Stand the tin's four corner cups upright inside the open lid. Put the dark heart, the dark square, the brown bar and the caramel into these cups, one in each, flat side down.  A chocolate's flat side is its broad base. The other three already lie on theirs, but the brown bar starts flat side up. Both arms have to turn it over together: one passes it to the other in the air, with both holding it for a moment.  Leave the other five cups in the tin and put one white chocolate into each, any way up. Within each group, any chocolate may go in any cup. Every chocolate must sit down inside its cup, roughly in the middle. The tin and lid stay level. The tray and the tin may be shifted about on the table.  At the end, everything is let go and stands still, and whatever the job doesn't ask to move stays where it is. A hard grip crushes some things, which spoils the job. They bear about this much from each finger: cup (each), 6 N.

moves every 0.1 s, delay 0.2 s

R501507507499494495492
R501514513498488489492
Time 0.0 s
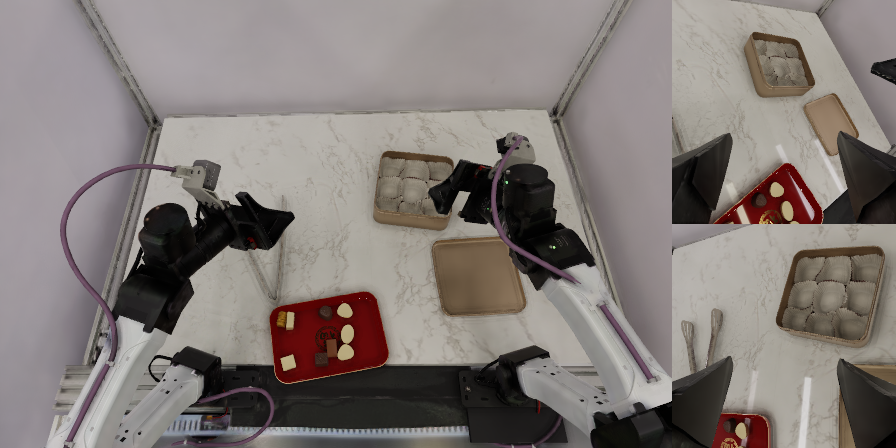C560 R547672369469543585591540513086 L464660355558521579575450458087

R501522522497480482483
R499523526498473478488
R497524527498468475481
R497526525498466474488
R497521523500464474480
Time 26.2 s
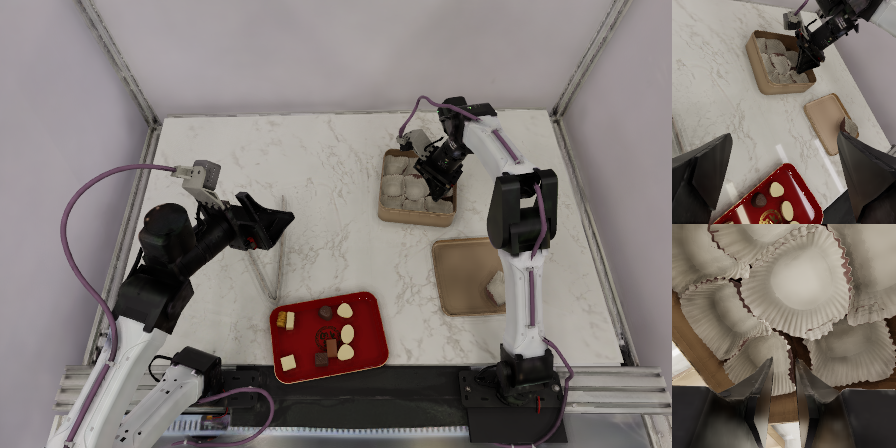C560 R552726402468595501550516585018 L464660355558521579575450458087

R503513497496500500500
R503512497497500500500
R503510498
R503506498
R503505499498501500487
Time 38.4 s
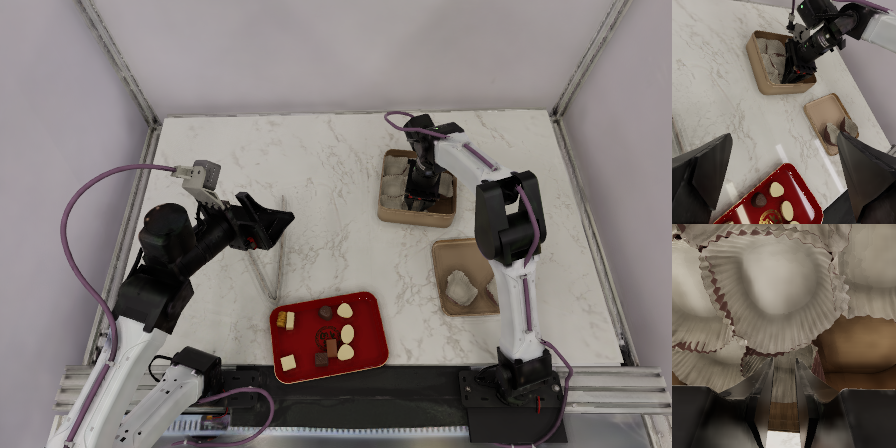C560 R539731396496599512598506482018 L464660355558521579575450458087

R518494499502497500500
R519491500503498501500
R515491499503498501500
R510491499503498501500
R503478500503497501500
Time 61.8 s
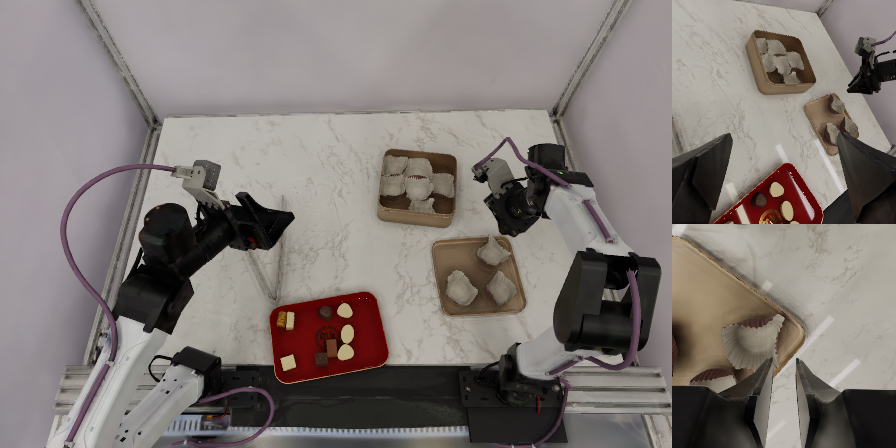C560 R580710376479590538568485571018 L464660355558521579575450458087

R432494543508461497500
R433491542509460497500
R432489542509460497500
R431489540509459497500
R432497538507461497500
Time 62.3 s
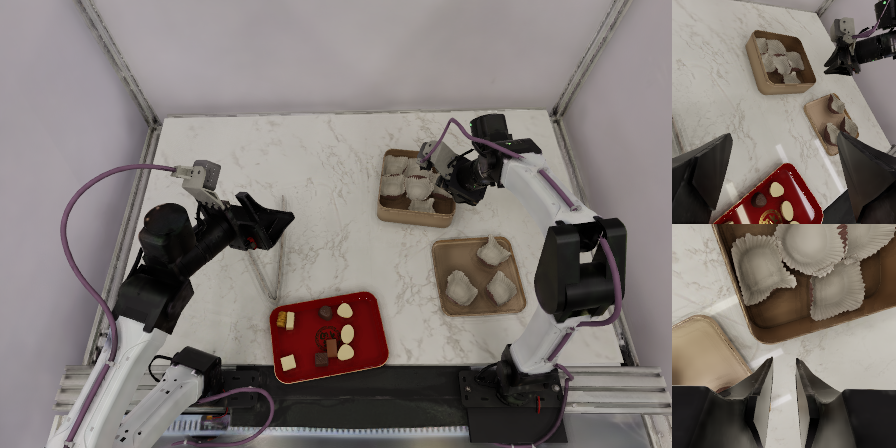C560 R555707395465588533527475593018 L464660355558521579575450458087

R432505535506463497500
R442518527504471497500
R451527520502478498500
R465526511500485499500
R473520509501490500500
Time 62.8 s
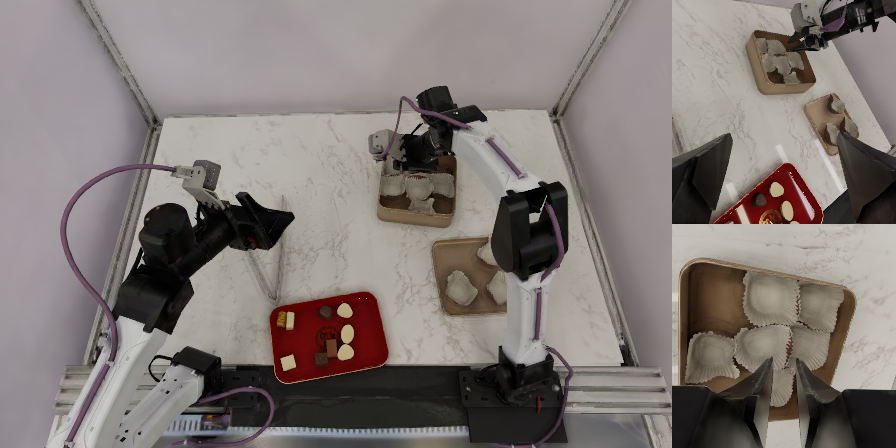C560 R531710412457587525488467594018 L464660355558521579575450458087

R482508505501493501500
R487500501501495501500
R489496500502496502500
R490497498501497502500
R491499496500497502500
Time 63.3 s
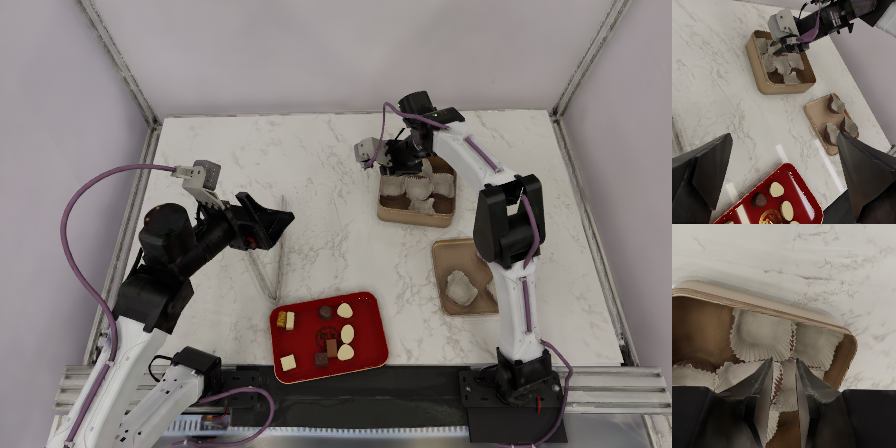C560 R527715415456587522482467593018 L464660355558521579575450458087

R491499496
R492500496
R494500497
R497500498
hold
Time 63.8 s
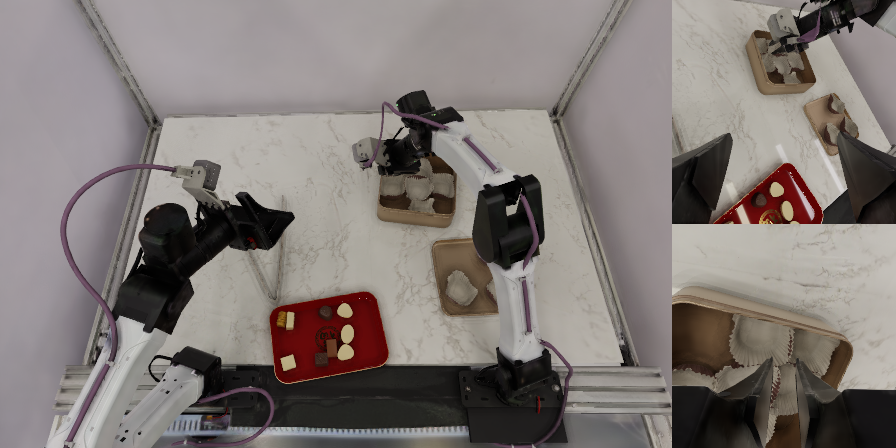C560 R525715414454586521480467592018 L464660355558521579575450458087

hold
R501498501
R501497501
R501497501
R501497501
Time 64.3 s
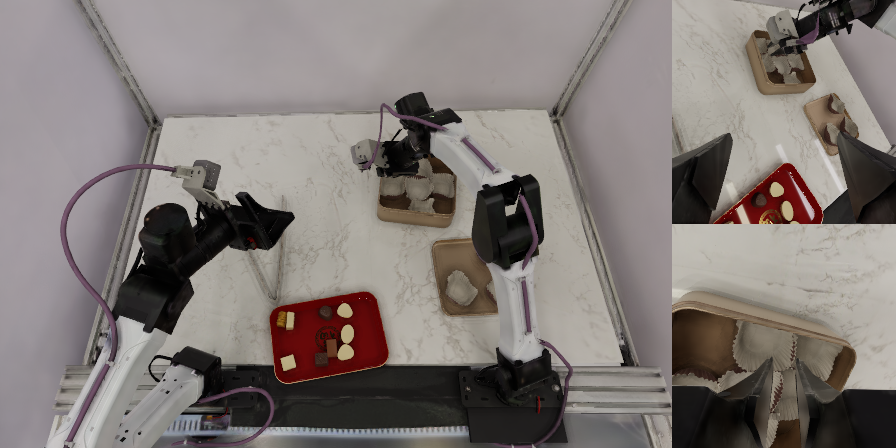C560 R525716414454586521480467592018 L464660355558521579575450458087

R501497501
R501497501
R501497501
R502510501498501499500
R504522501496501498500
R504531500494501497500
R504540498492501496500
R505546497490501496500
R505546496490501496500
R504533498493501497500
R504522499495501498500
R502513495497501498500
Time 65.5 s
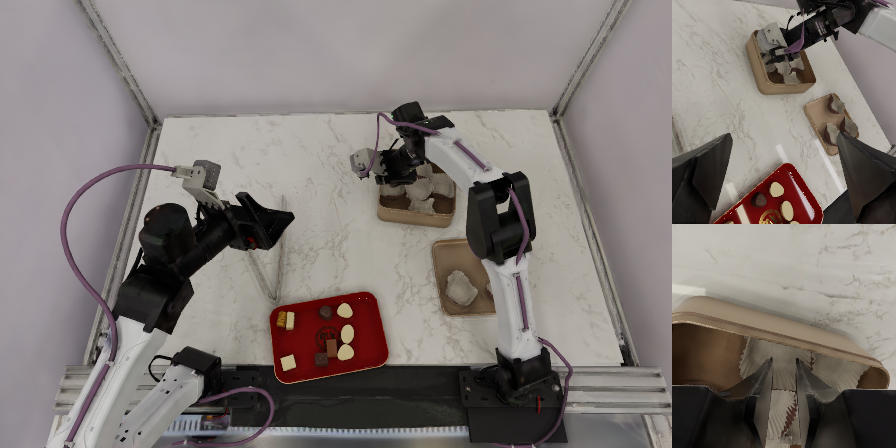C560 R525727413457589513479476595018 L464660355558521579575450458087

R501510490
R500511485
R499507482
R496496484
R495493484
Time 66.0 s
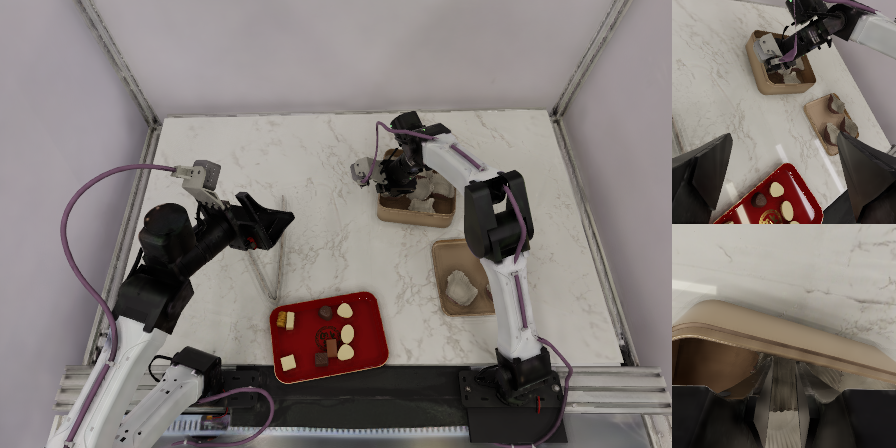C560 R526732409458590510478479595018 L464660355558521579575450458087

R496494490
R498494496
R500479502502503500500
R502465503501503499500
R504458510503503500500
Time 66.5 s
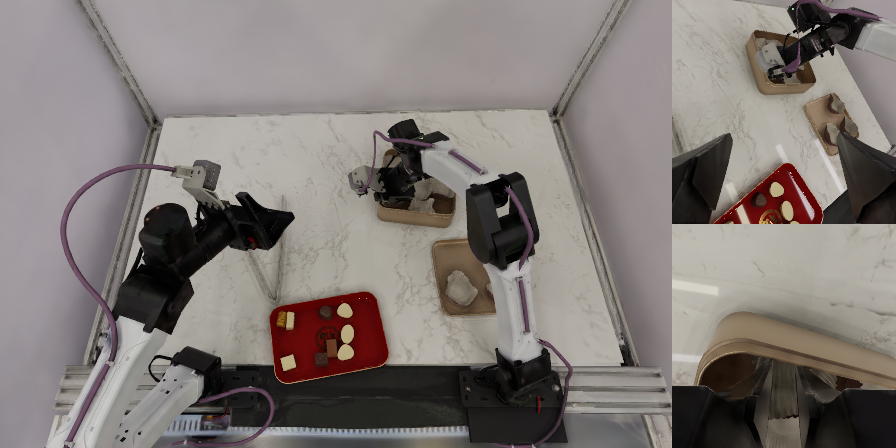C560 R524731405457590510477479595018 L464660355558521579575450458087

R506453518505503500500
R509468524506503500500
R512484524505503500500
R513498524504502499500
R513509517501502498500
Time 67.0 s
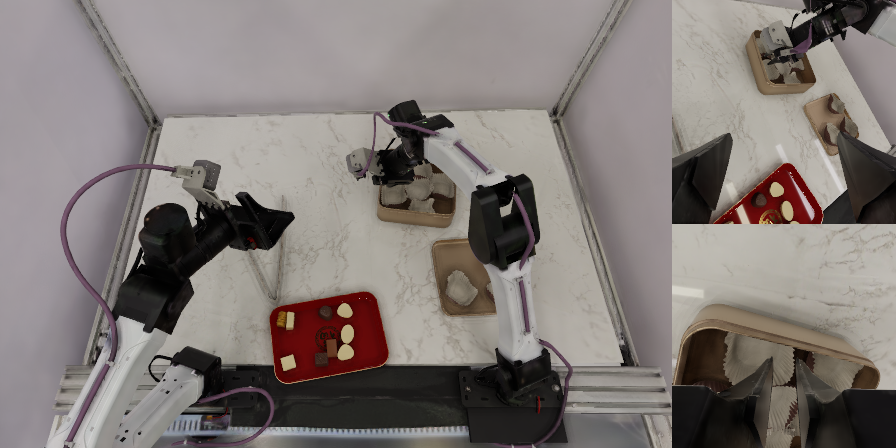C560 R523717413454587518479469593018 L464660355558521579575450458087

R511514517501502498500
R509515515
R508513517502501498500
R508511518503501499500
R509511516
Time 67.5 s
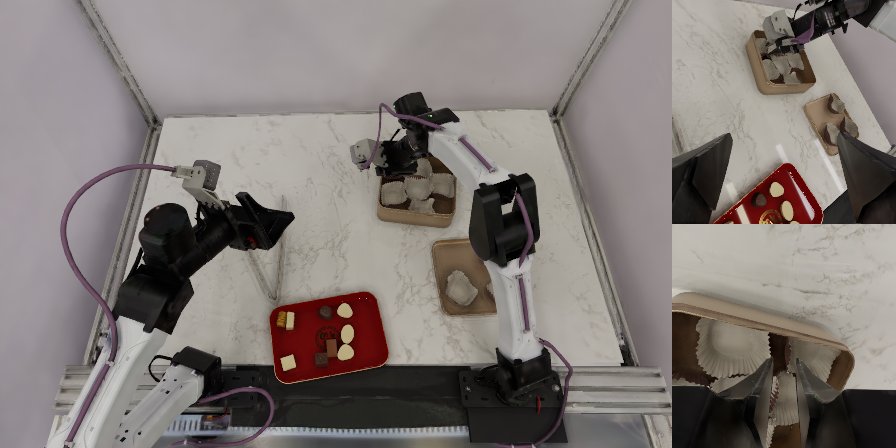C560 R524717417454586521479467592018 L464660355558521579575450458087

R509511517502502499500
R508512517
R507512516502502499500
R507511513
R507510509
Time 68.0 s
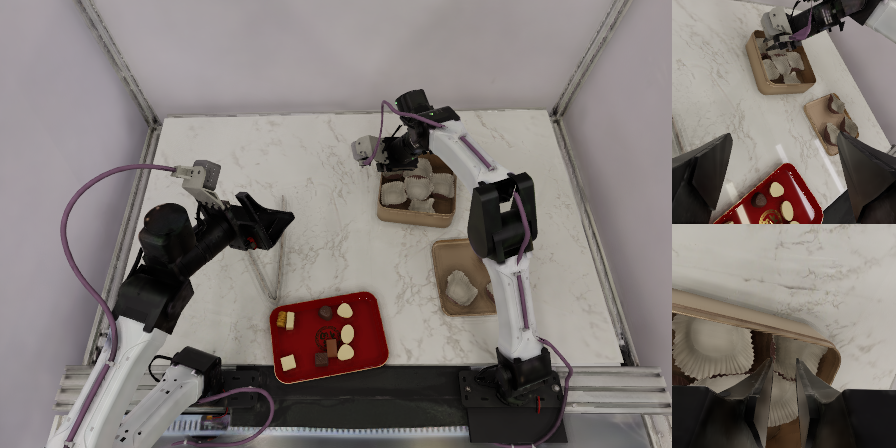C560 R525718421454585523480464591018 L464660355558521579575450458087

R507510507
R507511506
R507511506
R507511505
R505509504
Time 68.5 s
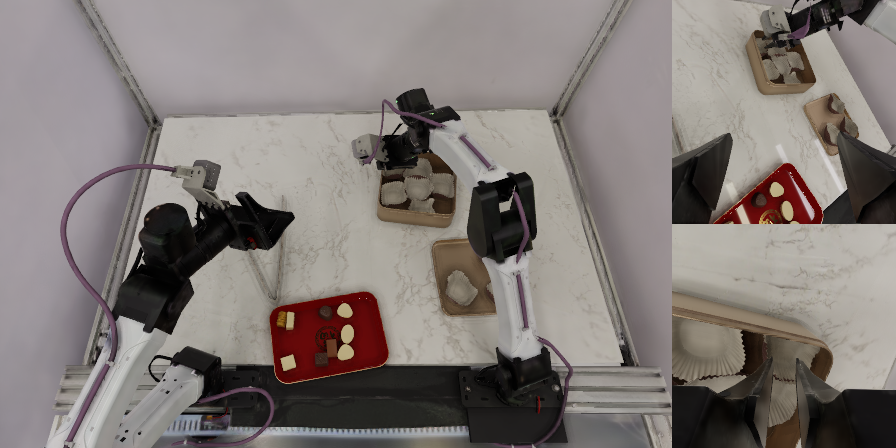C560 R525718422453585525480462590018 L464660355558521579575450458087

R503503503
R500496503
R500495502
R499495501
hold
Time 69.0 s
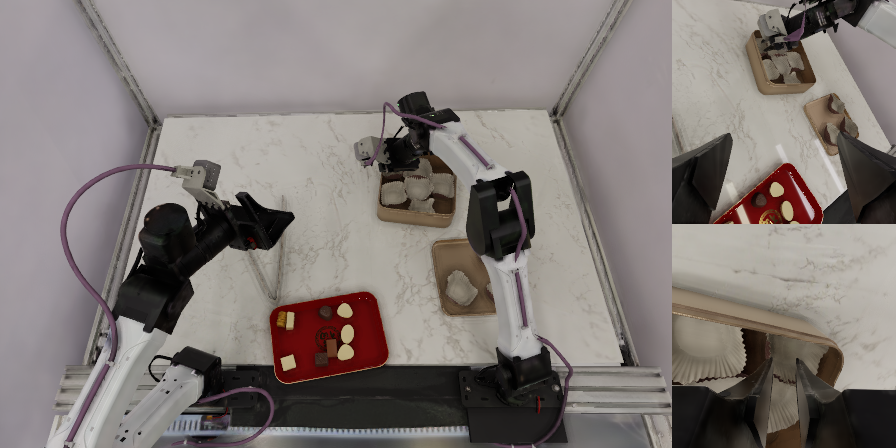C560 R527721423455586525481464591018 L464660355558521579575450458087

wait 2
R500505496498500500500
R499511494497499499500
R499512493
R500516493496500499500
R500520493496500499500
R500521493495500499500
R500519494496500499500
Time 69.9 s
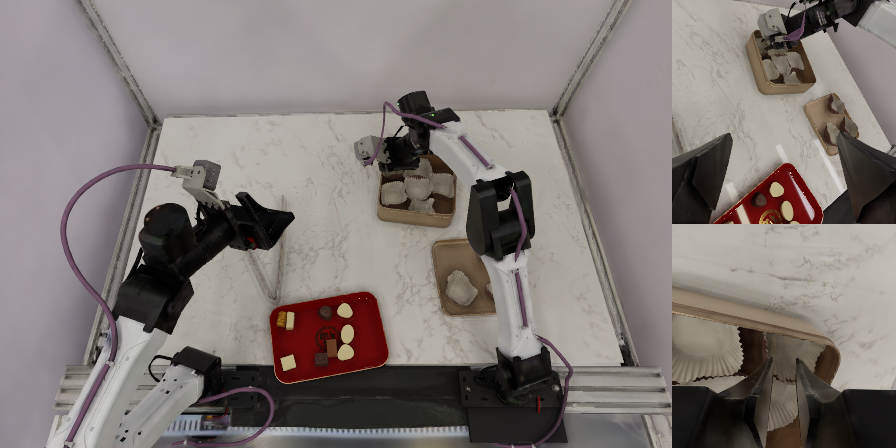C560 R527722423455586525481464591018 L464660355558521579575450458087

R500520494495500499500
R500521494495500499500
R500523493495500498500
R500523493495500498500
R500519494496500499500
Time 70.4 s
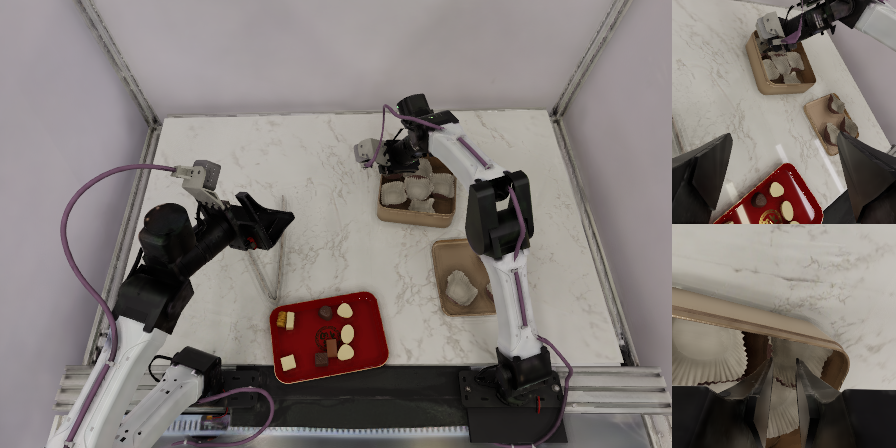C560 R527725422456587523480466592018 L464660355558521579575450458087

R499516494496500499500
R499515494496499499500
R499514494496499499500
R499514494496500499500
R499511494496500499500
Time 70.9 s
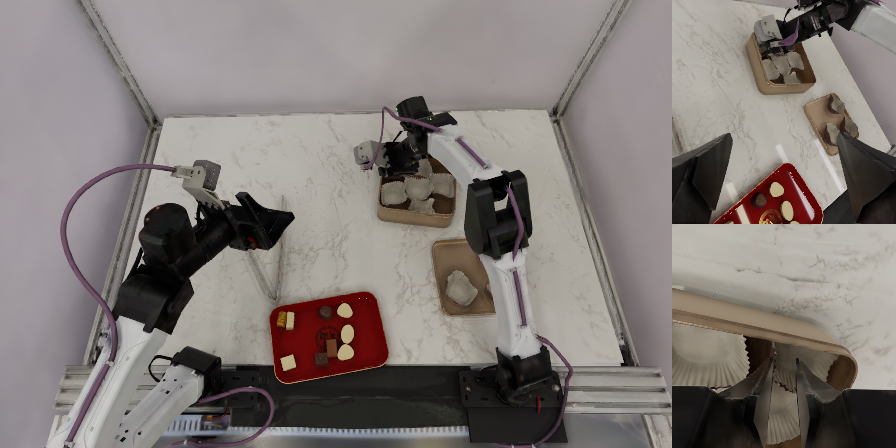C560 R527726422456587522480467592018 L464660355558521579575450458087

R499509494497500500500
R499506495
R499504495
R499503496
R499502496
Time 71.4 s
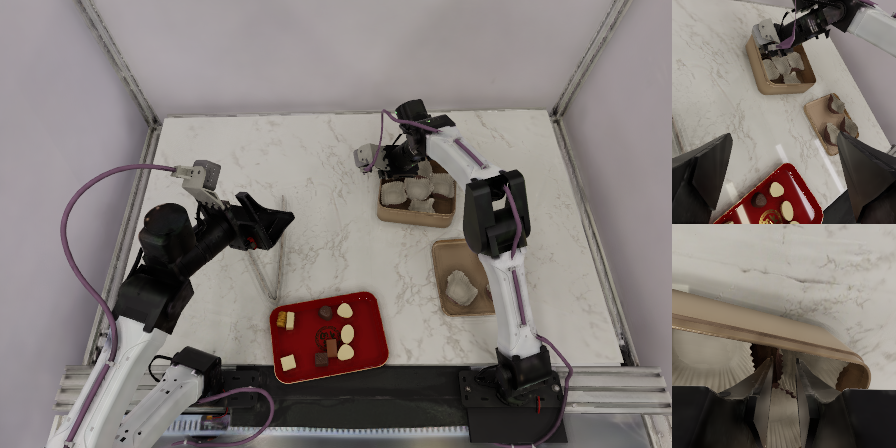C560 R527729422457588521480468593018 L464660355558521579575450458087

R499500498
R498499499
R498497500
R498497500
R498498500
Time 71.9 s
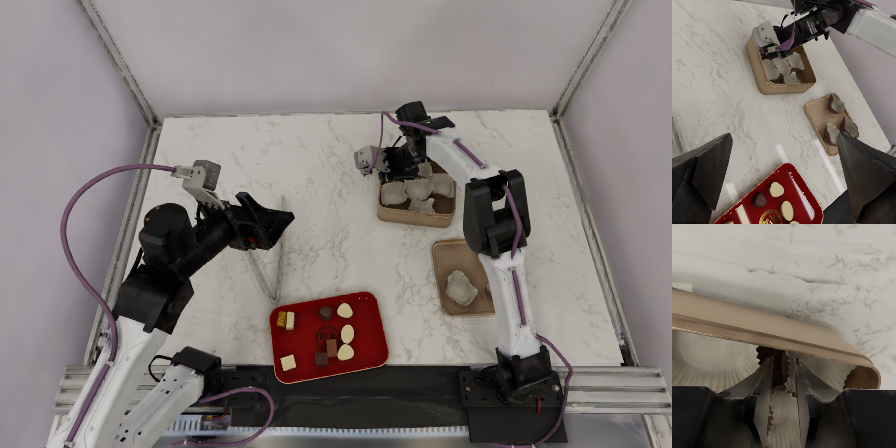C560 R528730421457588519480470593018 L464660355558521579575450458087

R498498500
R498498500
R498498500
R498498500
R498498500
R498498500500500500486
R499498500500500500486
R499498500500500500491
R500498501
R500498501
R500498501
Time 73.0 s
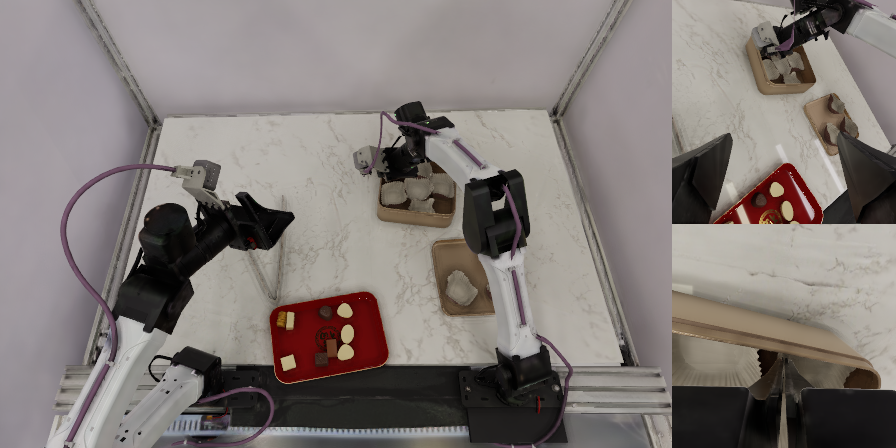C560 R527730421457588519480470593002 L464660355558521579575450458087

R500498501
R500498501
hold
hold
hold
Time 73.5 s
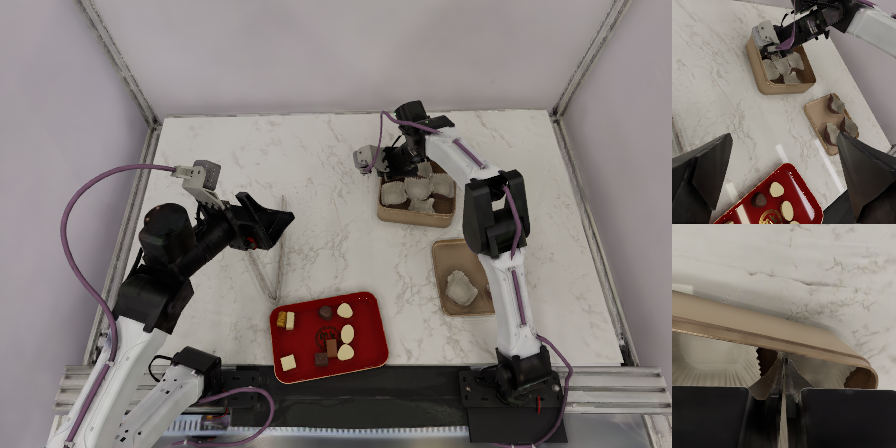C560 R527729421457588519480470593002 L464660355558521579575450458087

R501494498
R502488496
R503471494
R504453493
R504432495503500501500
R504418494505500502500
R508418484504503502500
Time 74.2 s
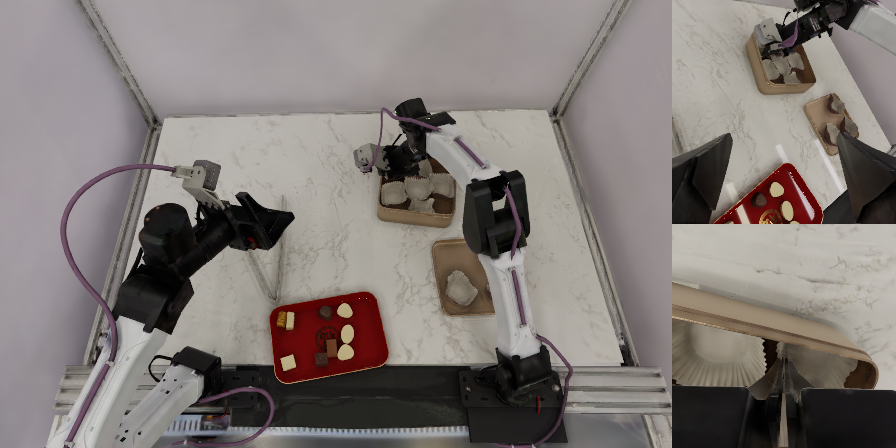C560 R527721420457588519480471593001 L464660355558521579575450458087

R513427472501507502500
R517454462499510502500
R519478460498513502500
R521499458499516502500
R521504465503519503500
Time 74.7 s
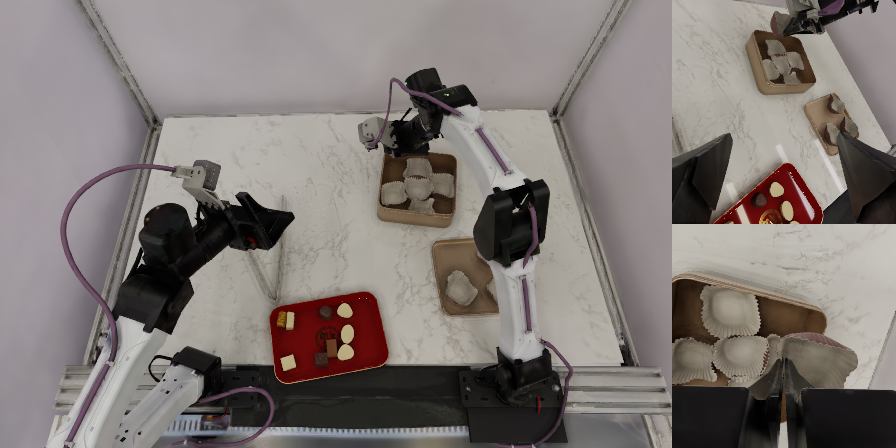C560 R531701410456587522487470594001 L464660355558521579575450458087

R523503465507522504500
R524498466511525505500
R527496461513528505500
R529498457514531506500
R530504455513531506500
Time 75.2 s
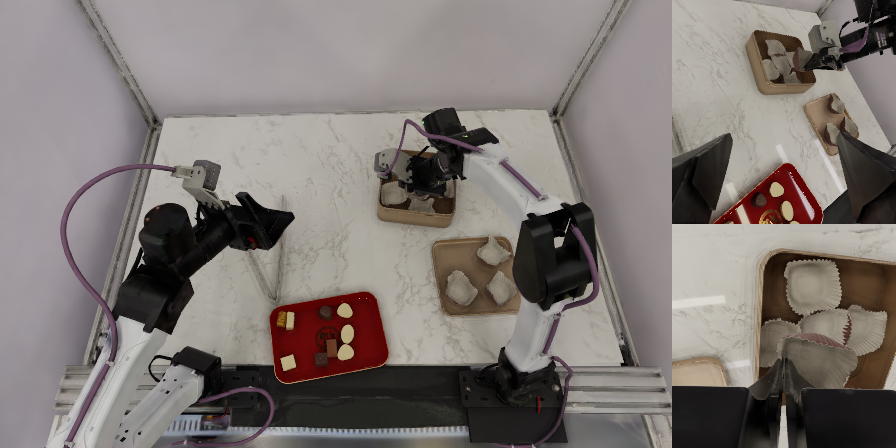C560 R540707388460587528510474596001 L464660355558521579575450458087

R530509455512531506500
R527514464510526504500
R524518471509521503500
R519517483508516502500
R516515489507512501500
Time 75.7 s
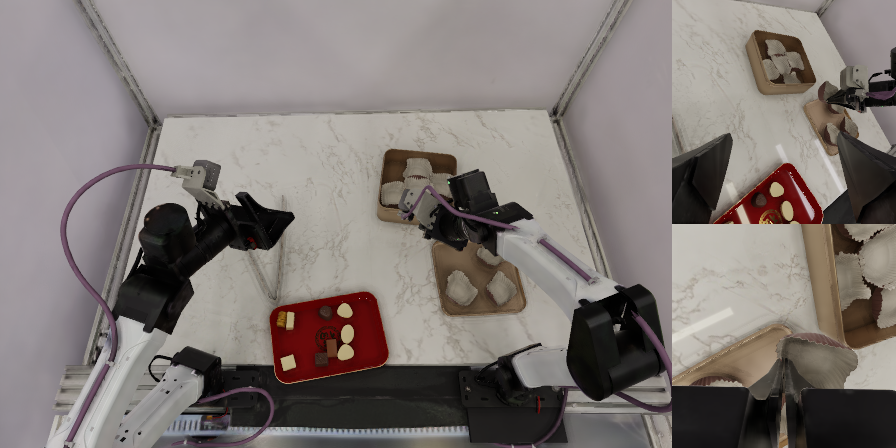C560 R549712364466583545538468587001 L464660355558521579575450458087

R510507499506508500500
R507502505506506500500
R505499508505504499500
R505500507505504498500
R506501505504503498500
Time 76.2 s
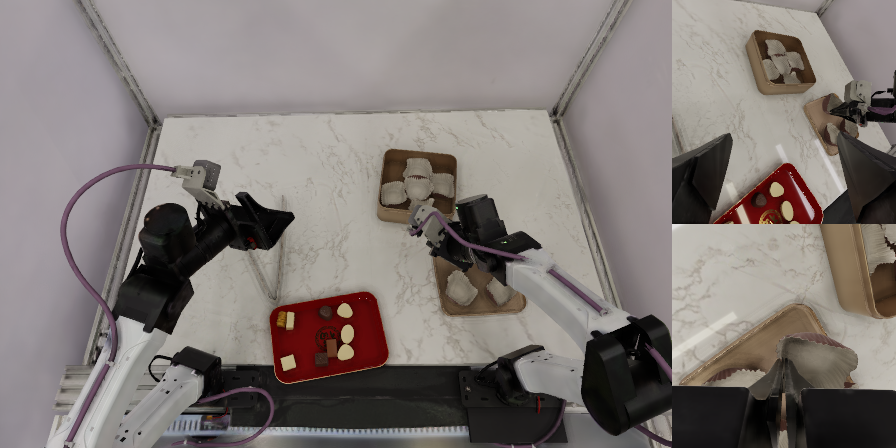C560 R552715360468581549545468583001 L464660355558521579575450458087

R506501505504503498500
R505501504504503498500
R504500503503502499500
R502499503
hold
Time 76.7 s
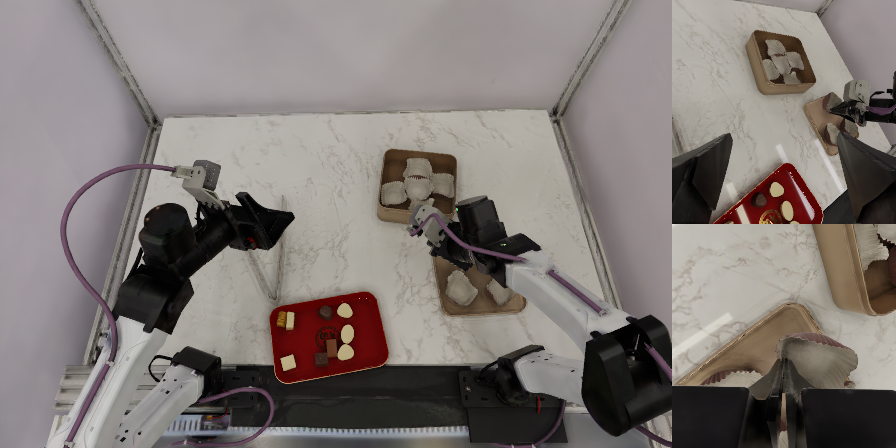C560 R553716361471580552547464581001 L464660355558521579575450458087

hold
hold
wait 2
R500511498495500499500 L505510493500506506500
R500520496492500497500 L511521485500512511500
R500530495488500496500 L518535476501521519495
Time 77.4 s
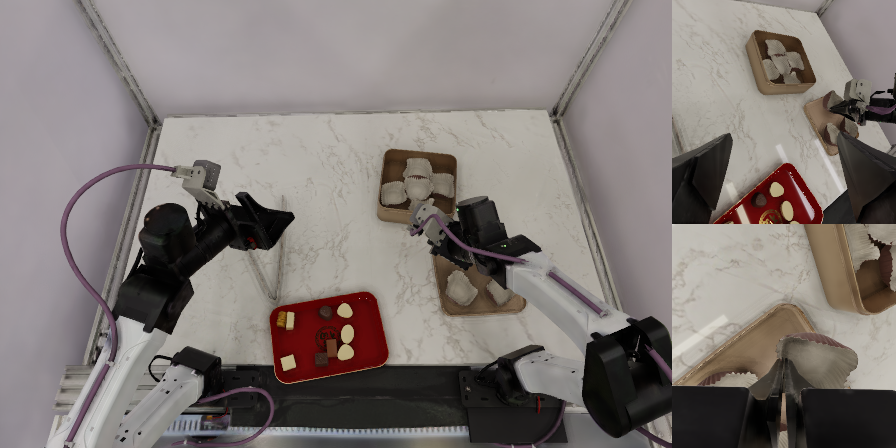C560 R553716362471579554547463580001 L464660355558521579575450458087

R501534495486500495500 L523548468500527525495
R500529496488499496500 L523558464499530529493
R499522498491499497500 L522562462499531531500
R499512501494499498500 L521563462499531532494
R498507503496499499500 L519563462500531532500
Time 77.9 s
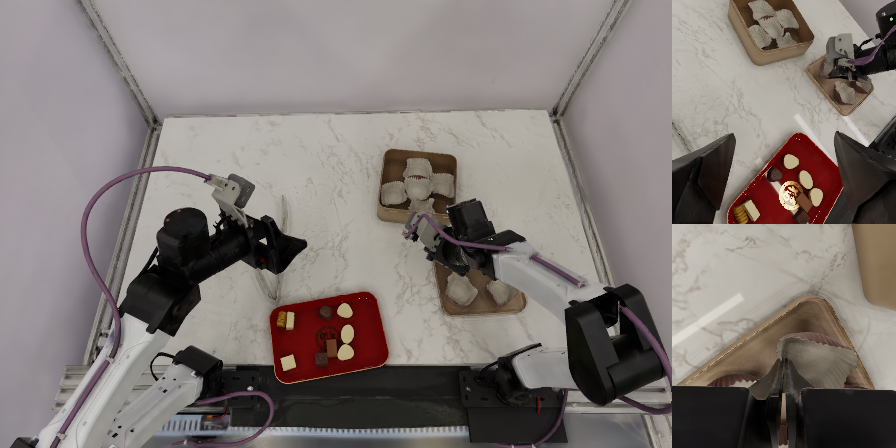C560 R554728359476589540545474585001 L474673345572538558569472433079

R497502504 L517562463500530532495
R497498505 L513562466501529532500
R497497505 L511562466502528532495
R497496505 L510562466503528532500
R497497504500499500518 L511565464503527531500
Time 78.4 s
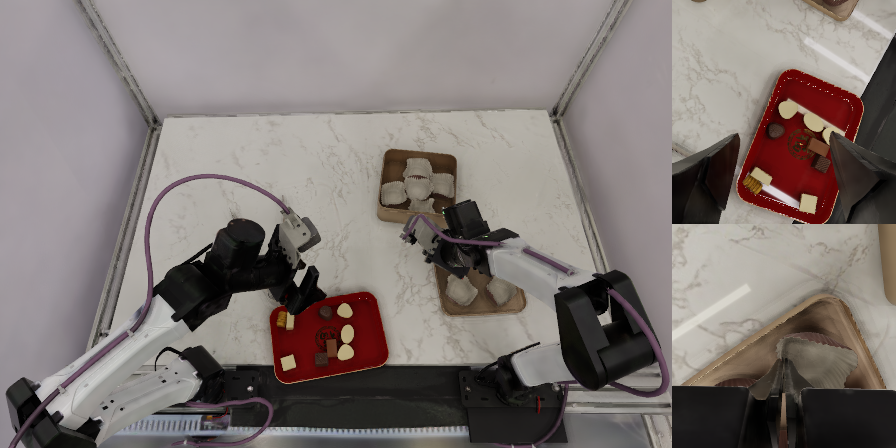C560 R554730359477590537545476586001 L484691333573561531545490411073

R497497504500499500518 L511564463504526530500
R498487504504500502513 L510561466504521526500
R498478502508500503500 L509555471504517521500
R499461502514500506500 L507540482504511513500
R499447503520500508500 L506529489504507508500
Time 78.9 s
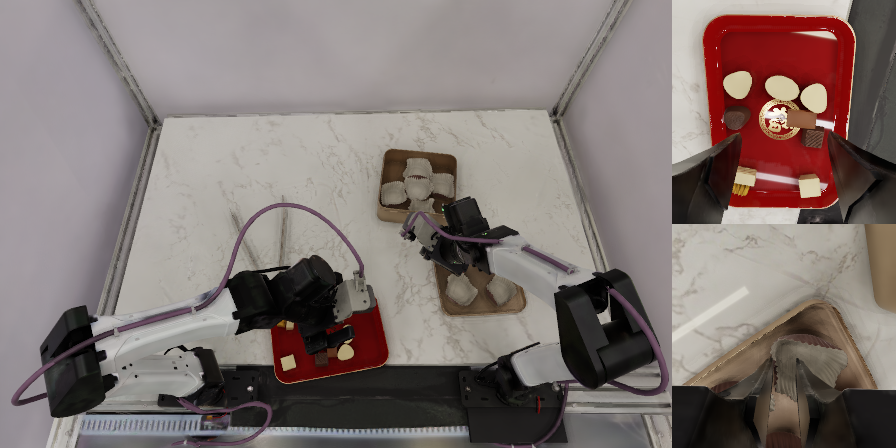C560 R553727360476589540545474585019 L492714316553584508513501401071

R500445499520500508500 L503516496504504504500
R501452495518500506500 L501509499503502503500
R502468492511499504500 L498506501502501502500
R503479491507499502500 L496506501
R503493492 L496505500
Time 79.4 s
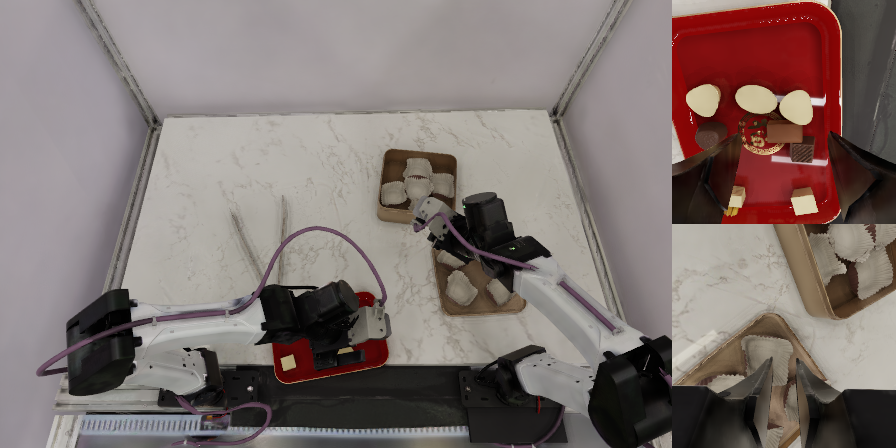C560 R552704363467569564550455574019 L494720314549587507507505400071

R502500493 L496505500
R501503495 L496505499
R501504496 L496505499
R501503496 L497503499
R501503496 L498502499
